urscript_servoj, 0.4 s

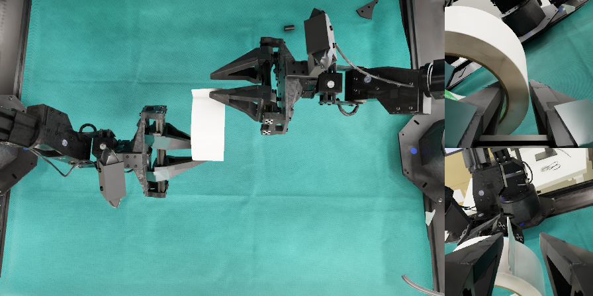R joints -14 -1 45 -17 -44 29, 55 10 252, 0 100 -2, 96 -1 -29, 30. L joints -9 10 57 -9 -67 37, -34 33 165, -1 -100 -1, -83 1 -56, 17. Camera -156 11 814, 20 -2 -98, 2 -100 2
servoj([-0.2494, -0.0174, 0.7829, -0.2953, -0.7683, 0.5064]) # right
rq_move(149) # right
servoj([-0.1512, 0.1801, 0.9947, -0.1622, -1.1756, 0.6454]) # left
rq_move(194) # left

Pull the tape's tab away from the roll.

servoj([-0.2375, -0.0148, 0.7806, -0.2917, -0.7673, 0.5025]) # right
rq_move(255) # right
rq_move(255) # left
